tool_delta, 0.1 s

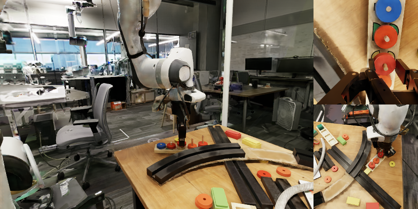R 89 296 620, 0 100 0, 9 0 100, 35. Camera 338, -1 23 97, 100 3 0

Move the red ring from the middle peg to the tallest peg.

R501499491501500500490
